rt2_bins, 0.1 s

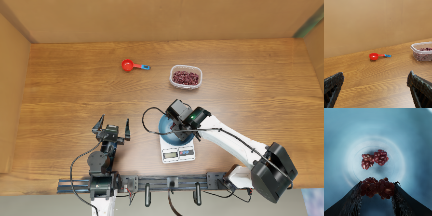R 218 -46 91, 12 10 -99, 68 -73 1, 39. L 242 223 185, 99 -15 -7, -15 -98 -15, 91. Camera 29 36 903, 34 0 -94, -3 -100 -1

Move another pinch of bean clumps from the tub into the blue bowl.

0 128 128 128 128 128 128 110 128 128 128 128 128 128 0
